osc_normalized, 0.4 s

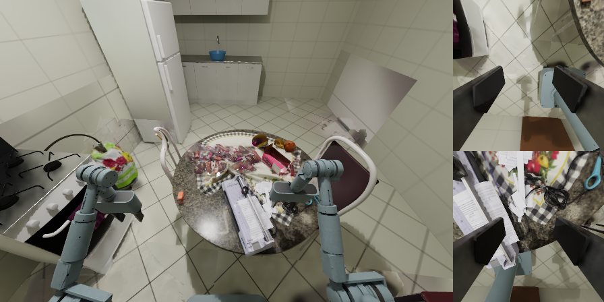R 527 -256 160, 17 -1 -99, -7 -100 0, 74. L 473 410 152, 2 0 -100, 0 -100 0, 73. Base. Head 0 42. Camera 169 -1 812, 74 0 -67, 0 -100 0

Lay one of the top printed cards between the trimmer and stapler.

[0.000, 0.000, 0.000, 0.000, 0.000, 0.000, -0.64, 0.000, 0.000, 0.000, 0.000, 0.000, 0.000, -0.63, 0.121, -0.006, -0.001, 0.000, 0.000]
